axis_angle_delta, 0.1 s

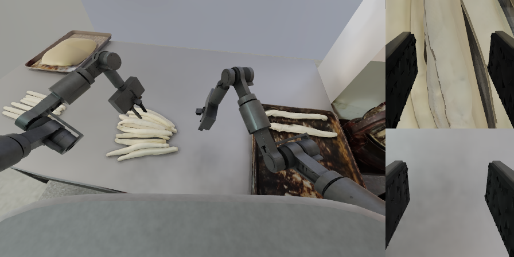R 572 -30 146, 9 25 -96, 98 -20 4, 41. L 644 284 147, -3 -27 -96, -91 41 -9, 37. Base. Camera 63 -2 808, 59 2 -81, 1 -100 -1

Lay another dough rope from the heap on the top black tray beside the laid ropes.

right gripper: 4.1
left position: 0.0 0.0 0.0; rotation: 0.35 0.29 -0.89 0.1; gripper: 3.7
base: 0.2 0.9 0.5
